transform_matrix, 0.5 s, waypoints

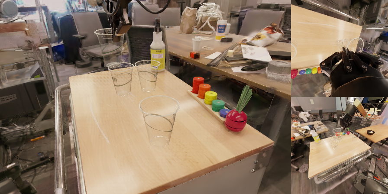R 551 92 228, 13 39 -91, 29 86 42, 7. Camera 180 -361 334, 65 60 -47, 67 -74 -3
matrix: -0.948 0.290 0.130 0.551 0.317 0.862 0.395 0.092 0.002 0.416 -0.910 0.228; gripper: 0.007

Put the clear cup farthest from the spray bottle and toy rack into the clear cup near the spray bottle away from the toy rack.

matrix: -0.942 0.310 0.129 0.586 0.335 0.866 0.371 0.110 0.003 0.393 -0.920 0.227
